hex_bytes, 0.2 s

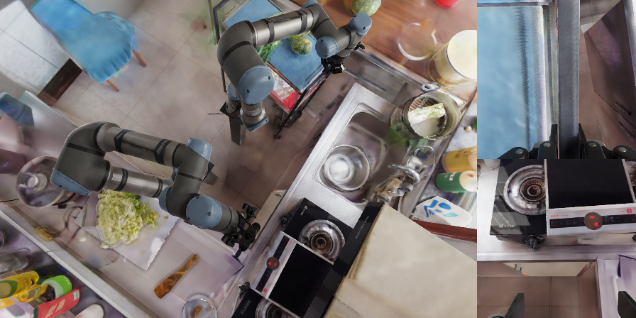R 32 813 -117, 39 89 -25, -55 1 -83, 88. L 438 1013 608, -1 100 0, 70 0 -71, 19. Camera 1888, 0 99 16, 100 0 0

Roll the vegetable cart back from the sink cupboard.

8008008008008008000007E377A7FF800800800C7C
